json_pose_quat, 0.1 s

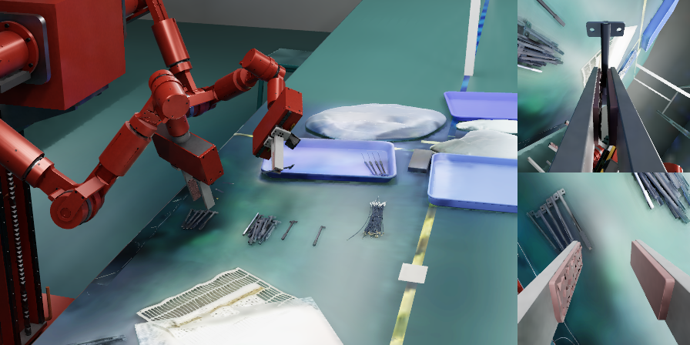R 385 -143 92, 10 36 -93, 86 -50 -10, 37. L 514 -18 131, 26 -87 -42, 54 -22 81, 3. Camera 970 -1670 831, -27 88 -39, 96 29 0
{"right": {"position": [0.385, -0.143, 0.092], "rotation": [0.135, -0.854, -0.483, -0.137], "gripper": 0.037}, "left": {"position": [0.514, -0.018, 0.131], "rotation": [0.538, 0.781, 0.314, -0.051], "gripper": 0.003}}

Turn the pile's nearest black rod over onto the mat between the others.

{"right": {"position": [0.387, -0.138, 0.080], "rotation": [0.092, -0.851, -0.496, -0.148]}, "left": {"position": [0.534, -0.026, 0.119], "rotation": [0.488, 0.772, 0.402, -0.065], "gripper": 0.000}}
